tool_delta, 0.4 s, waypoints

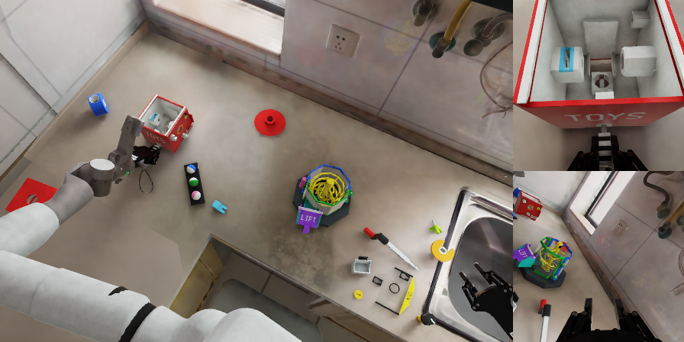R 467 776 104, -48 5 88, 71 -56 42, 27. L -331 1006 521, 32 69 65, 90 0 -44, 14. Camera 1024, 0 91 41, 100 0 0

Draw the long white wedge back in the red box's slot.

R500500500500500500500 L496500495500499500486
